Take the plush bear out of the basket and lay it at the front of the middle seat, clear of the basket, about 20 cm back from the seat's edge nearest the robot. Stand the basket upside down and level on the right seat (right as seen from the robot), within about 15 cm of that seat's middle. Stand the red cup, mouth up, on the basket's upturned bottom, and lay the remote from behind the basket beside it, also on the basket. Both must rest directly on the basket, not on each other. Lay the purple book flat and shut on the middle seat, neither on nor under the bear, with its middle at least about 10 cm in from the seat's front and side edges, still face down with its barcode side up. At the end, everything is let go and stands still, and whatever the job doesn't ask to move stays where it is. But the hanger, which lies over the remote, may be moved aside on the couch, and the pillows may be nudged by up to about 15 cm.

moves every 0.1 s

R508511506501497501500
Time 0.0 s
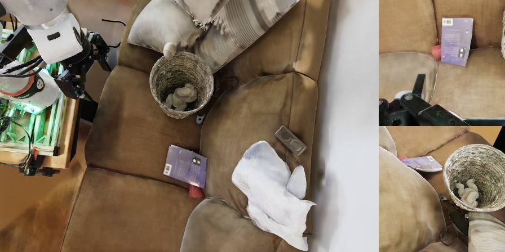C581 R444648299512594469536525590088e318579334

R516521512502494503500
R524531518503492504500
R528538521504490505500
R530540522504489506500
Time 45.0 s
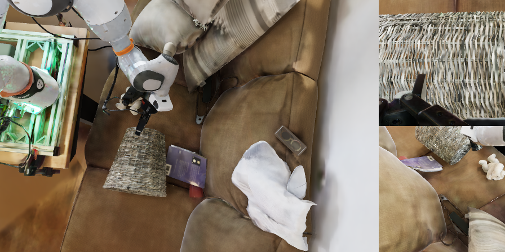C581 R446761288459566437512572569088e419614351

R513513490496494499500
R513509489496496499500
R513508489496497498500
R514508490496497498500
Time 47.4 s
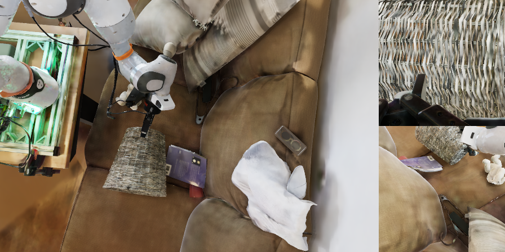C581 R450767286466564431507575566088e422621354

R499499501
R499499501
R499499501
R499499501
R499499501
R499499501
R499499501
R495506501
R492512500
R487521497
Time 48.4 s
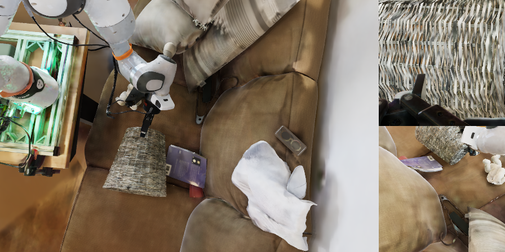C581 R449767286465564431507575566088e422622354

R485529494
R486532488
R488531483
R492521480502499498500
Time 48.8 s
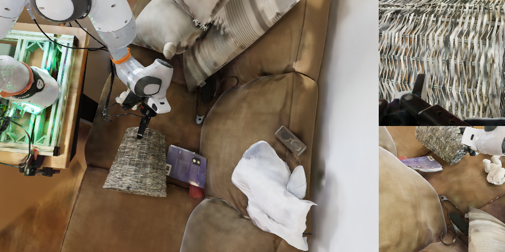C581 R445773284464564432507575566088e423625354

R495510479504499498500
R498493474509499496500
R498479470513498495500
R495468460518498495500
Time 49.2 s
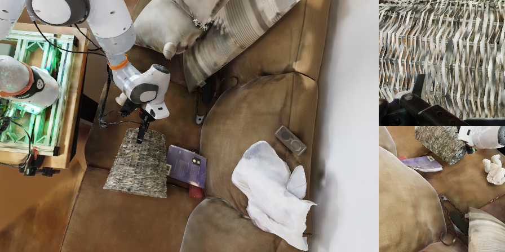C581 R446772279468570436508569572088e424621349

R490459452520498496500
R487454447523498496500
R486453444524498495500
R485456441524498494500
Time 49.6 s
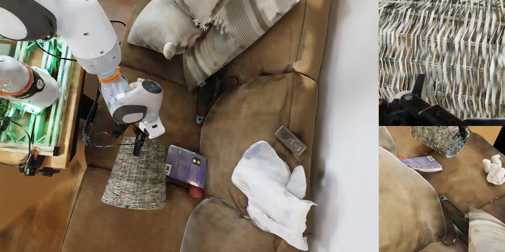C581 R445759267473583452510552585088e419605331

R485459438524498494500
R485466440521498494500
R486473443519499495500
R487481451516499496500
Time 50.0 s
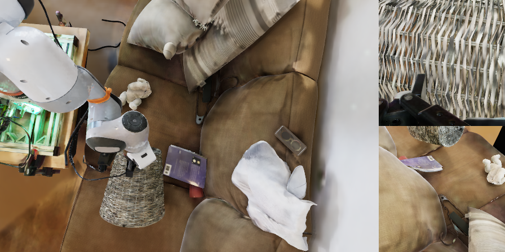C581 R443747251480593470511532594088e407592309

R488488453514499496500
R489492454513499497500
R491495457512500498500
R493496453512500498500
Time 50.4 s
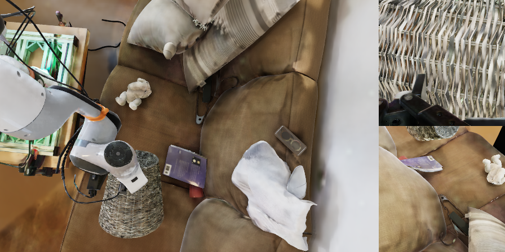C581 R440741239485597482511519597088e398588297

R493498450512500498500
R494501453511500498500
R494504451510500497500
R495507451510500497500
